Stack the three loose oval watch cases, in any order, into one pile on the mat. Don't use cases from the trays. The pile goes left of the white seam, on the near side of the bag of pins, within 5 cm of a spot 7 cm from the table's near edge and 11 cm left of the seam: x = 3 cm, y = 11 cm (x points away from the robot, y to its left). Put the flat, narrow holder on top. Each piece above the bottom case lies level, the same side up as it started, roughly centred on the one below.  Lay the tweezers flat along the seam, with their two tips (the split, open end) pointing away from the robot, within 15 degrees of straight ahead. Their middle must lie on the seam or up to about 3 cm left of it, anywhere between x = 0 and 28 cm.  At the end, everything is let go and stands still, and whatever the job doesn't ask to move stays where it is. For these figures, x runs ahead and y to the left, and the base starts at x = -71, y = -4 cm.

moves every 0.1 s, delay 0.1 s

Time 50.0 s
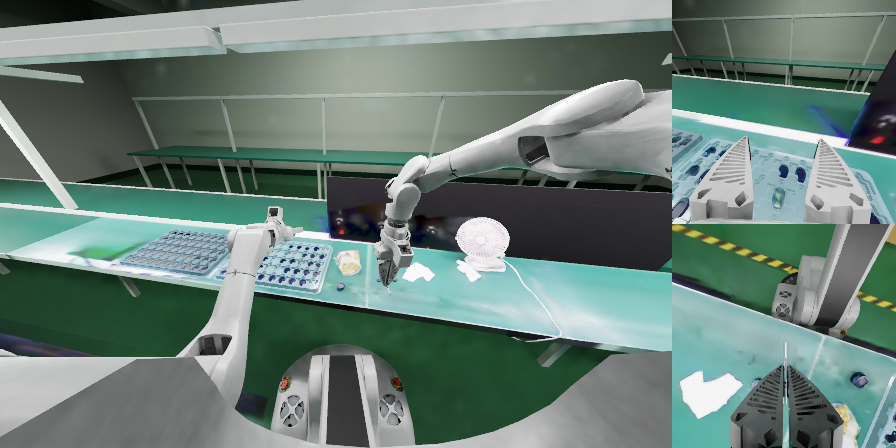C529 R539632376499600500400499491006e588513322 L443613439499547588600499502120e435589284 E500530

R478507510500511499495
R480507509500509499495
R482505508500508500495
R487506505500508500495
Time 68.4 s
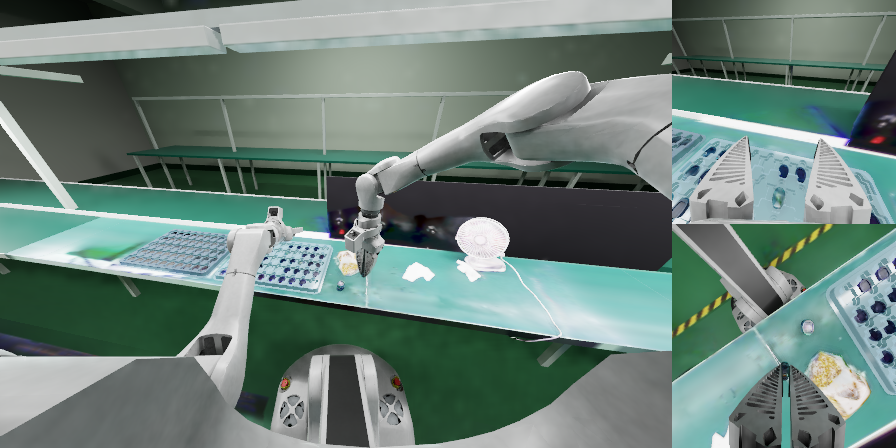C529 R521628383501600500428500570011e576509326 L443613439499547588600499502120e435589284 E500530

R467498490500496501490
R469499491499496501490
R475500492499497501490
R480501492
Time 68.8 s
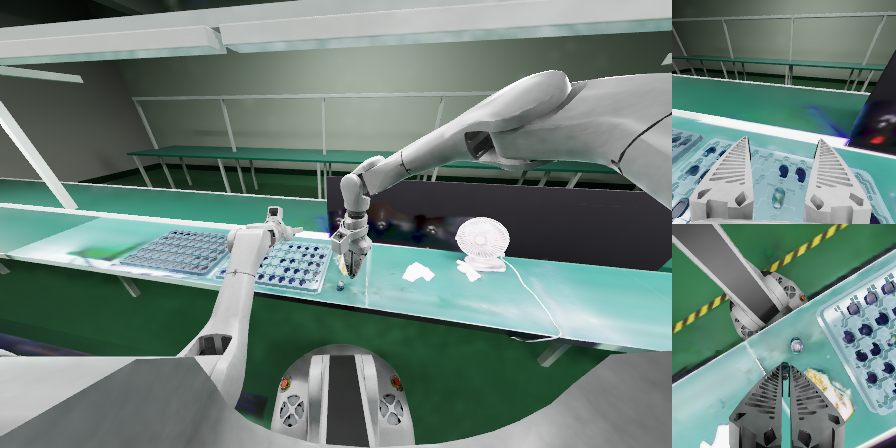C529 R511627380501600501425500566011e570509327 L443613439499547588600499502120e435589284 E500530

R482501493499498501490
R484501494
R486500494
R487500494499499500490
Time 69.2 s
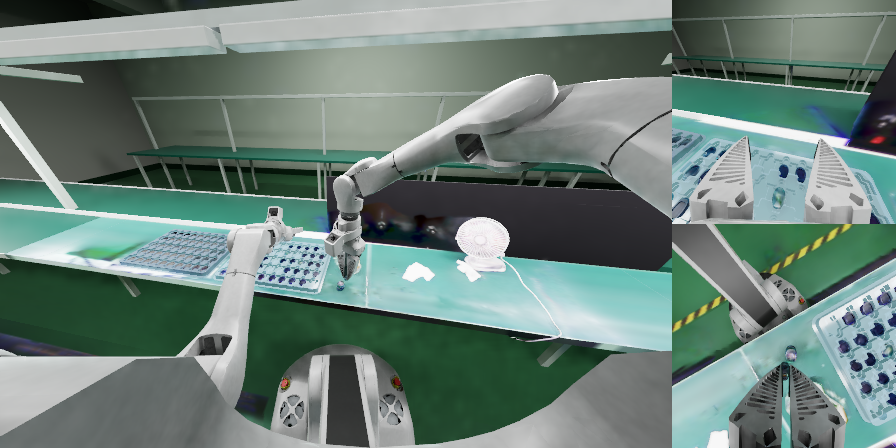C529 R507628379500600500424500565011e567510327 L443613439499547588600499502120e435589284 E500530

R489500495
R489501495500499501490
R489500496
R489500496
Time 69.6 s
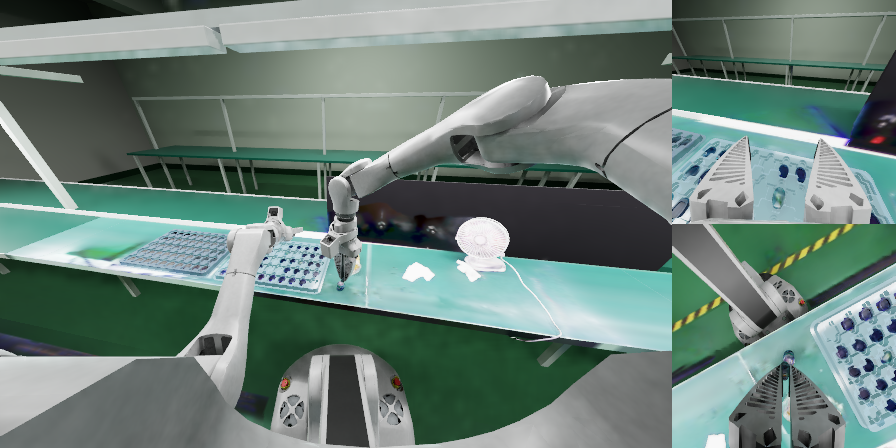C529 R504628378501600501423500564011e566511328 L443613439499547588600499502120e435589284 E500530

R491499497
R493499498
R494499498
R494499497
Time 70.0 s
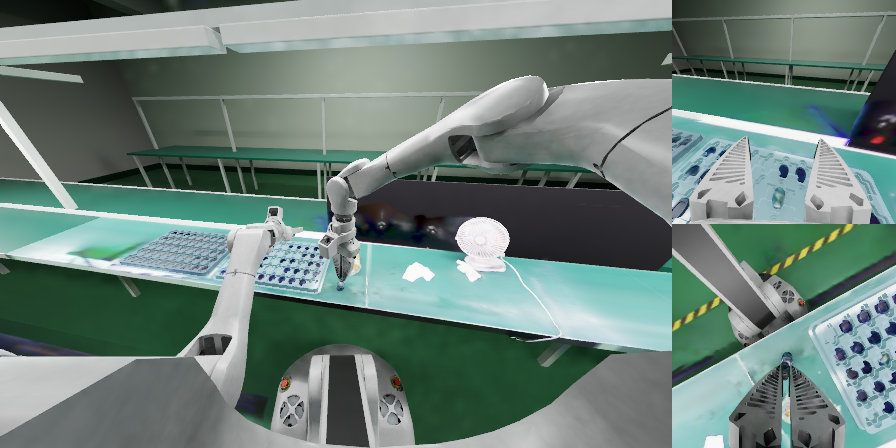C529 R503628378501600501423500564011e565511328 L443613439499547588600499502120e435589284 E500530

R495500497
R495500497
R496500498
R497500498
hold
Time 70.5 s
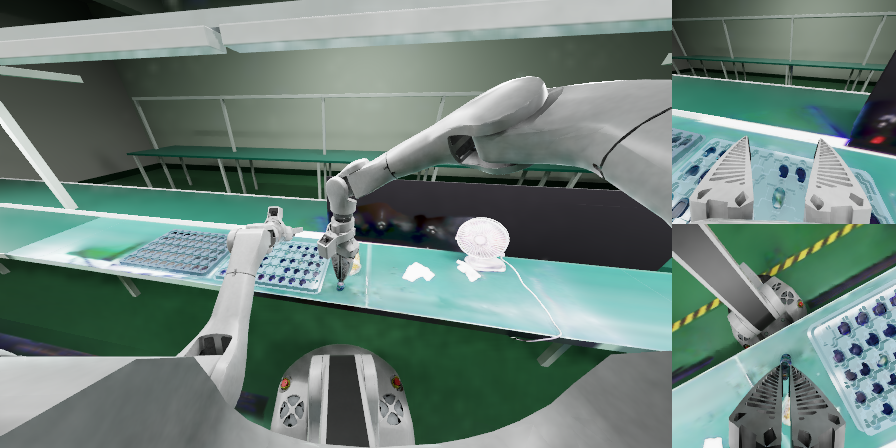C529 R502628377500600501423500564011e565511328 L443613439499547588600499502120e435589284 E500530

hold
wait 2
R500502501500499500507
R500505500
R500507500
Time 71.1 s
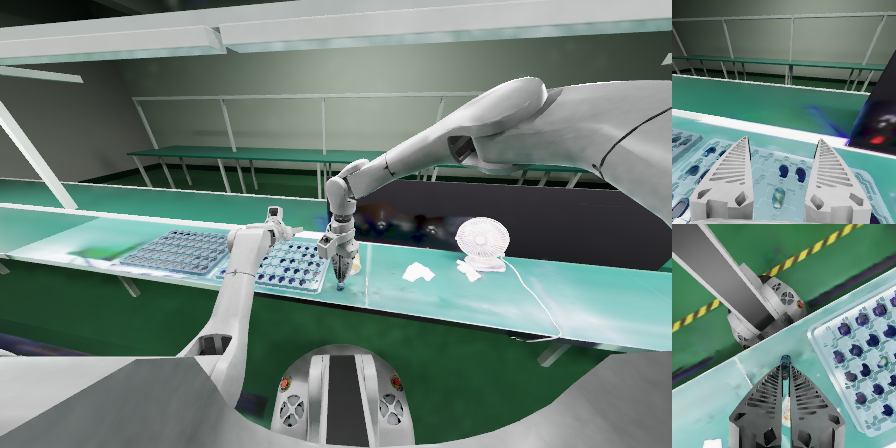C529 R502629377500600500423500564011e565511328 L443613439499547588600499502120e435589284 E500530

R501507501
R502507501
R502506501
R503506501
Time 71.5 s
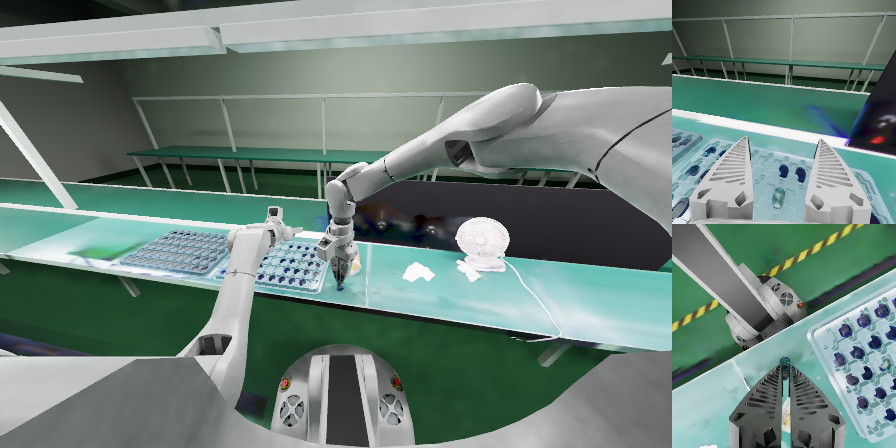C529 R501631377499600500423499564011e564513328 L443613439499547588600499502120e435589284 E500530

R503505501
R504504501
R504502501
R504502501
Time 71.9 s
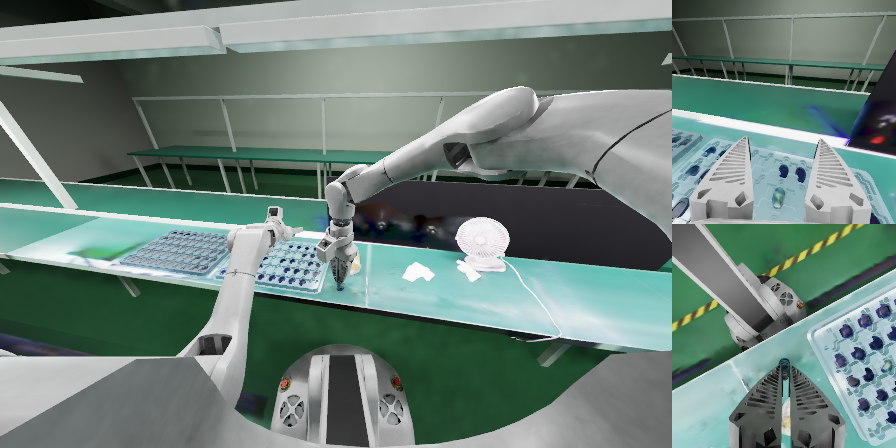C529 R501631377499600500423499564011e564513328 L443613439499547588600499502120e435589284 E500530

R504502501
R504502501
R503501501
hold
hold
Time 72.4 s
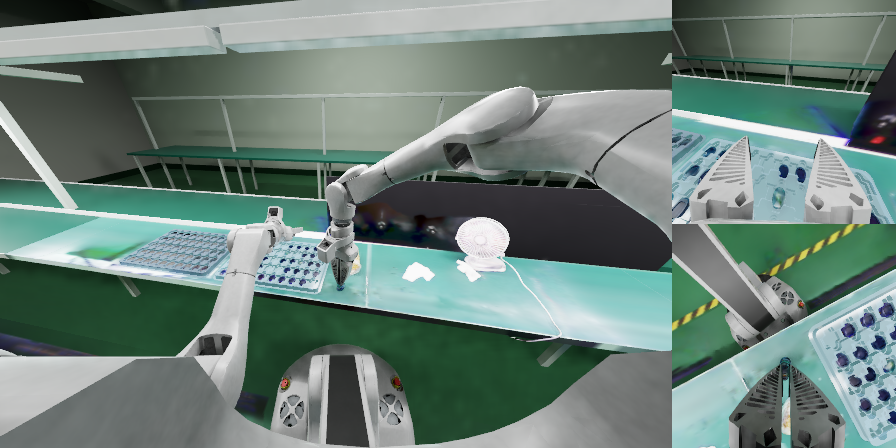C529 R502632377500600500423500564011e564513328 L443613439499547588600499502120e435589284 E500530

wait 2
R500500500500500500520
R500500500500500500520
R500493500500500500512
R500485500
